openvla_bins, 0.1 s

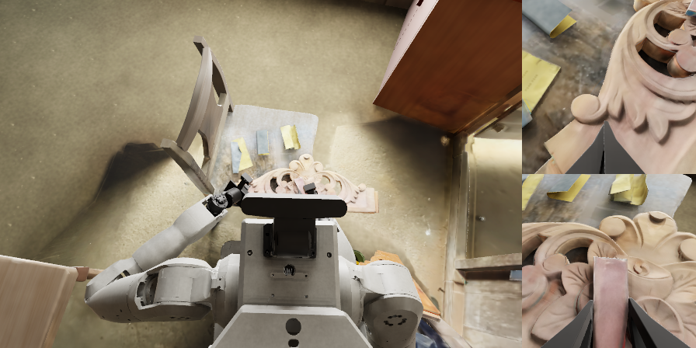R 174 69 1295, -27 -58 77, 95 -30 10, 31. L -52 55 1301, 51 -28 81, 71 67 -22, 0. Camera 1290, -1 -31 -95

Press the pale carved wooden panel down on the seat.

128 128 128 128 128 128 0 128 128 128 128 128 128 0
